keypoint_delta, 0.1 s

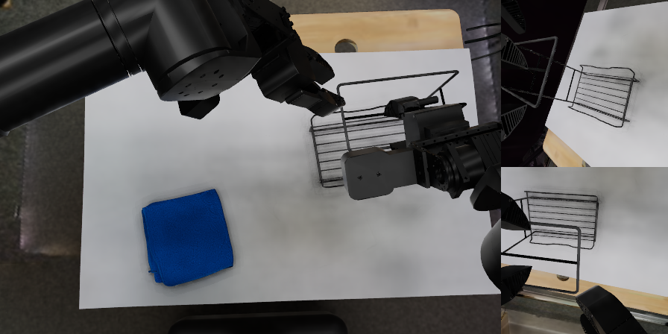R 206 683 195, -8 92 39, -22 -40 89, 39. L 112 677 250, 63 77 -1, -25 21 94, 39. Camera 990, 0 98 20, 100 0 0

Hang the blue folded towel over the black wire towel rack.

R478500488500503494482501498 L474500477489506507503499504
